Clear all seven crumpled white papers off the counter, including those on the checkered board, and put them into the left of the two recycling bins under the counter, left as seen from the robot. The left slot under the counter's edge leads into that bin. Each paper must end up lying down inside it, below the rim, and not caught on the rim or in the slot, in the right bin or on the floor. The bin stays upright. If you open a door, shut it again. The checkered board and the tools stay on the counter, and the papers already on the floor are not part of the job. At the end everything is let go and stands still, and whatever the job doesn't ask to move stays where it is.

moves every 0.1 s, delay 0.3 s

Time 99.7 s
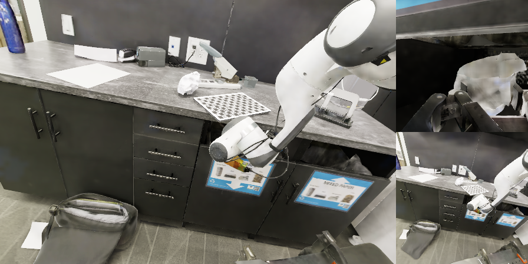C532 R580618447553527580416504554052e582499340

R496504515501495500490
R494504512501496500536
R493504509500496500536e509508502
R493503507500496501536e508506502
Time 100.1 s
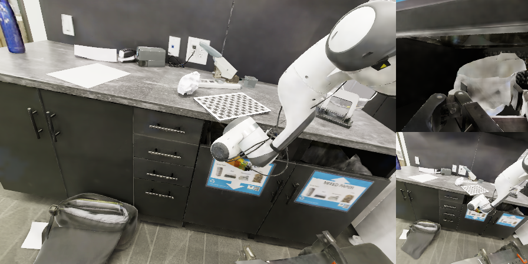C532 R581618450552527581415504553052e584502341

R494503506500497501528
R496502505500497500518
R495501505500497500508
R496502503
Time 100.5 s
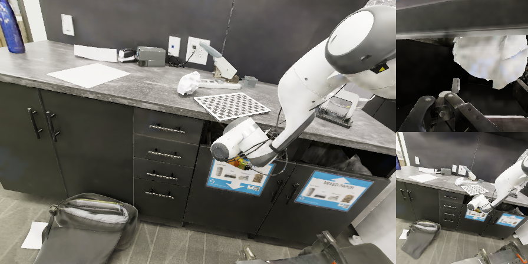C532 R580619451551526582415504552075e585503341

R497502502
R498502501
hold
hold
